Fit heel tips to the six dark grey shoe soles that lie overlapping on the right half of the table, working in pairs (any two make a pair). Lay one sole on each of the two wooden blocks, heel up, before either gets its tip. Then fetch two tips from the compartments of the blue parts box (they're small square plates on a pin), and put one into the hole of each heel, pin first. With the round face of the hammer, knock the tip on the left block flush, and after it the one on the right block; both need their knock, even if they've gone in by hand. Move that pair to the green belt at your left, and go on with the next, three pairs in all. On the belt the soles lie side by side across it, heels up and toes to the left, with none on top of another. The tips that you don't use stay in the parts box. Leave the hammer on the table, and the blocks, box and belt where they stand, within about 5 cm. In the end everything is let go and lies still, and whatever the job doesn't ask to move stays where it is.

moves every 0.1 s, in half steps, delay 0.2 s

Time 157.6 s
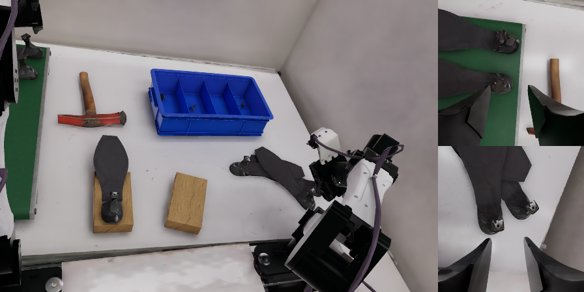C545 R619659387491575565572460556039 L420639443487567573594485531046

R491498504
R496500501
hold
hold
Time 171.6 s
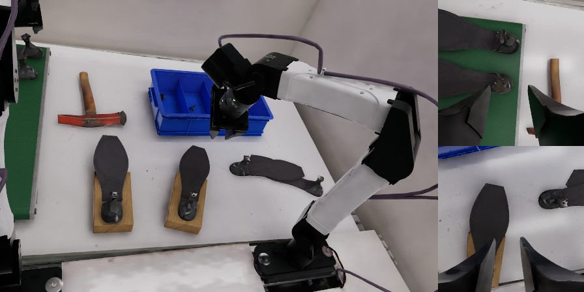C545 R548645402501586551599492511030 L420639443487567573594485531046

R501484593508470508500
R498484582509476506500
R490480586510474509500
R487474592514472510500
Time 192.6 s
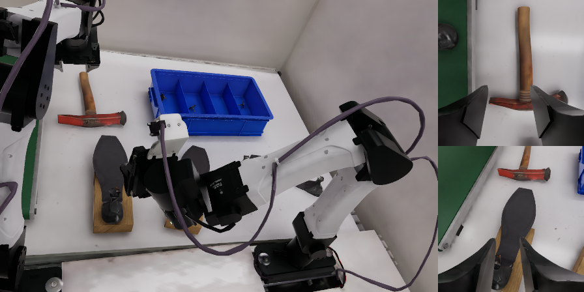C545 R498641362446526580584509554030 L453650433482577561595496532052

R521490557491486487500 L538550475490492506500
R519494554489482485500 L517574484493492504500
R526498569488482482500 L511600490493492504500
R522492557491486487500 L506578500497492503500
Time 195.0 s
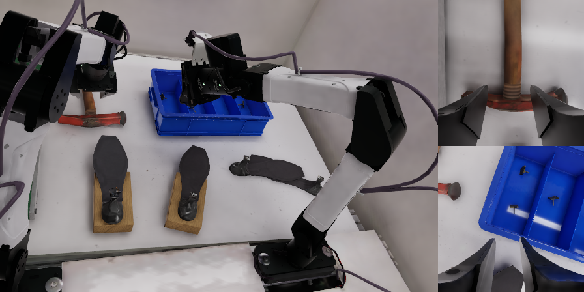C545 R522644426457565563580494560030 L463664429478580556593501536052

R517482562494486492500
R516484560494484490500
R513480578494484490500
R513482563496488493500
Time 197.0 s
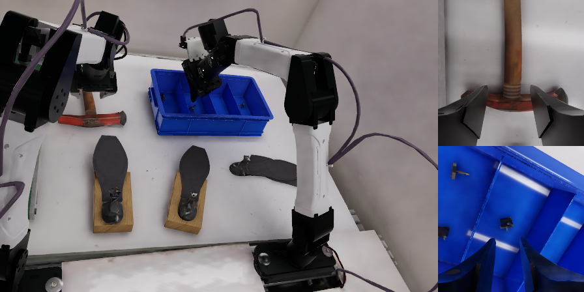C545 R534667455476588541574489567030 L463664429478580556593501536052

R491500512499494506500
R491494510499494506500
R491488510500494506500
R491482512500494508500
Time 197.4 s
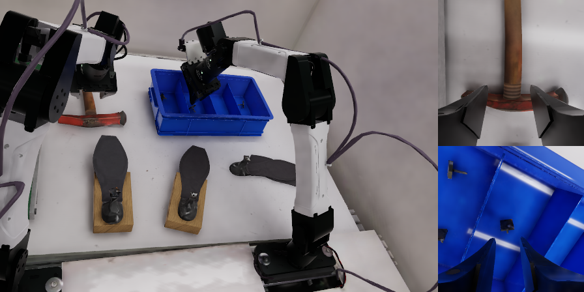C545 R534670455477589540574489567030 L463664429478580556593501536052

R491480512502494509500
R491480512502494509500
R491482512502494509500
R493482511502494507500
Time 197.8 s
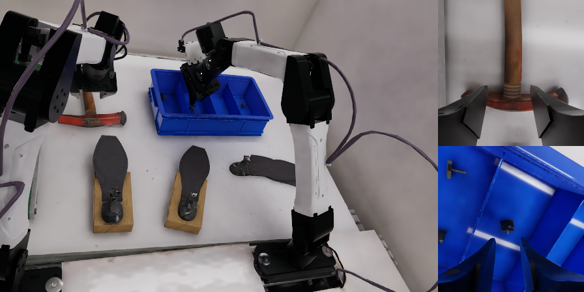C545 R534670455477589540573489567030 L463664429478580556593501536052

R496486509501496504500
R499494504
hold
R501504496
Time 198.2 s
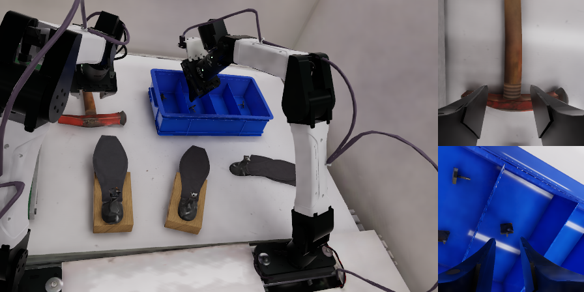C545 R533667457473587540572491569030 L463664429478580556593501536052

R501506496
R501506496
R500504498
hold
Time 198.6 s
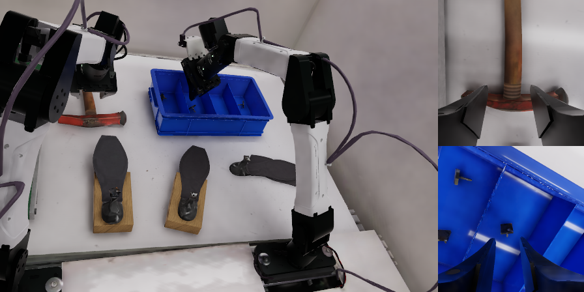C545 R533667457473588540572491569030 L463664429478580556593501536052

hold
hold
hold
hold
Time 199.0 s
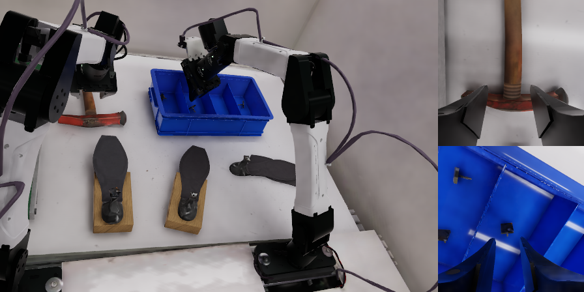C545 R533668456473588539572491569030 L463664429478580556593501536052

R502514500498502500500
R502526499496502499500
R502532499495500497500
R502530499
R500524500
R500516502498500500500
R500514502
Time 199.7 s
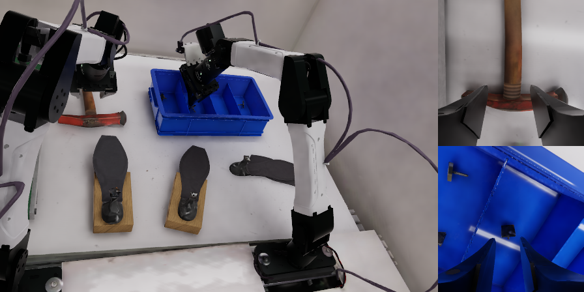C545 R533673456475590536572492569030 L463664429478580556593501536052

R500518502498500500500
R499518504
R499516504498500500500
R499508506
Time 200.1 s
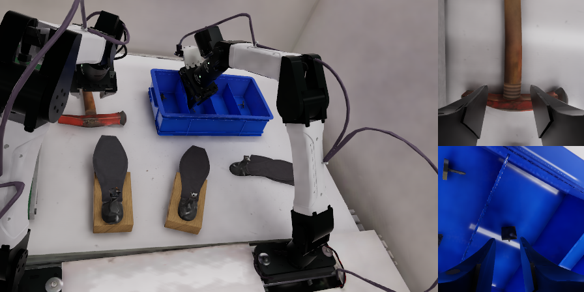C545 R534675455476591535572493569030 L463664429478580556593501536052

R498502508
R499496506
R499494506
R499496504
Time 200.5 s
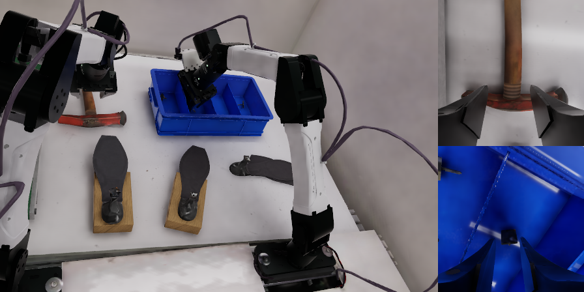C545 R534677455476591534572493569030 L463664429478580556593501536052

R499496504
R501496504
R499496504
R499496504
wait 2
R502502500500500500470
R500502500500500500470
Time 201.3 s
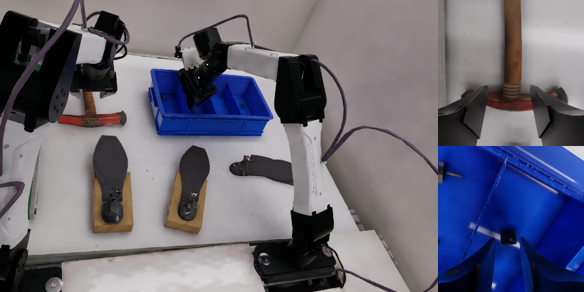C545 R533676456476591535572493569030 L463664429478580556593501536052

R500502500500500500482
R500502498500500500486
R500502498500500500486
R500502498500500500486
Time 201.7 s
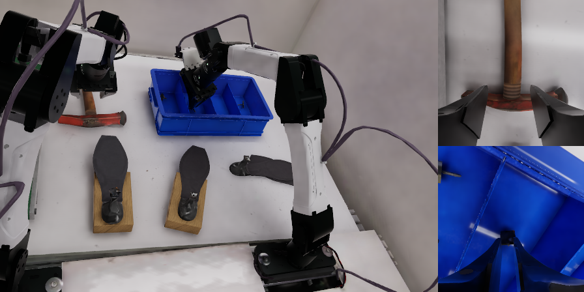C545 R534676456476591535572493569015 L463664429478580556593501536052

R498464500507500504490
R496428499515500508490
R496392499520500511490
R494358500525500515490
R491330504532500519490
R491328502532500521490
R495376497523502514490
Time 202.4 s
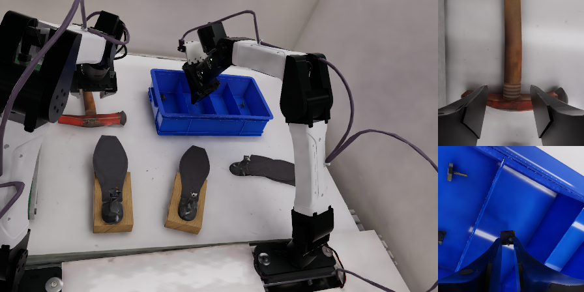C545 R533665457472587541572491569015 L463664429478580556593501536052

R498428493515502508490
R500466494507502504490
R498482491
R498482491
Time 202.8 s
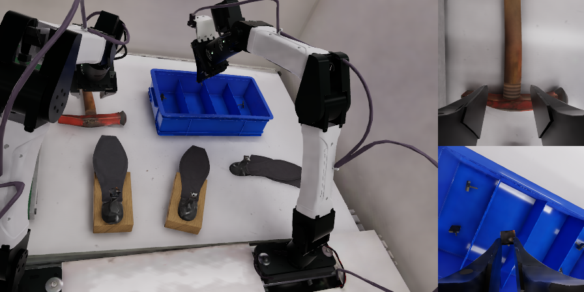C545 R533651458467581549573489568015 L463664429478580556593501536052

R498482491
R497478495
R494472499505500503490
R494472500505500503490
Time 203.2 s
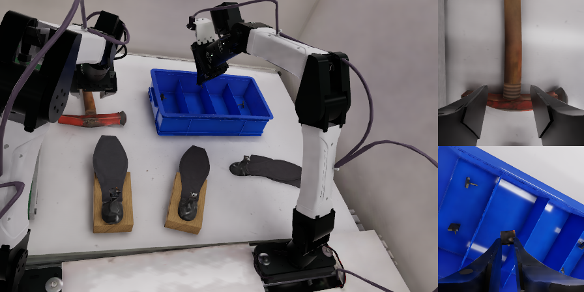C545 R533652456468582548573489568015 L463664429478580556593501536052

R496482501
R497492503
R499500504
R499500504
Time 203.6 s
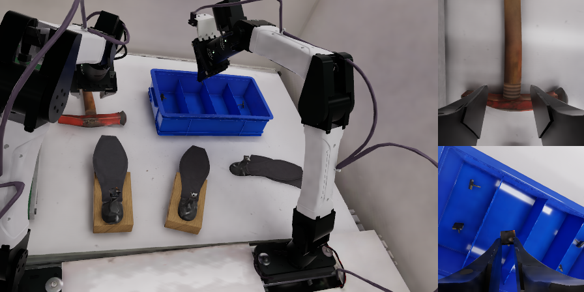C545 R533649456467580549573489568015 L463664429478580556593501536052

R499500504
R499500504
R499500504
hold
R500504502
R502508500
R502510499
